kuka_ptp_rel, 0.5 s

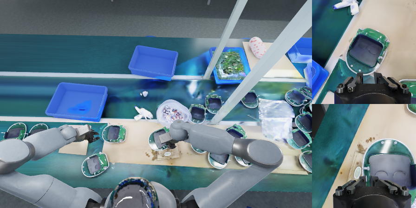R joints -114 -44 78 122 41 -33 -51, 336 -127 179, -2 13 -99, 93 37 3, 13. L joints 88 54 -12 -115 -80 -4 19, 400 332 143, 26 -25 -93, -89 -43 -14, 25. Camera 77 -50 1233, 47 0 -88, 2 -100 1

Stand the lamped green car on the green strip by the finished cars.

R: GRIP(0.0)
L: PTP_REL {A1 -5.90, A2 -4.42, A3 17.70, A4 -1.25, A5 10.93, A6 -8.39, A7 3.96}
L: GRIP(26.3)
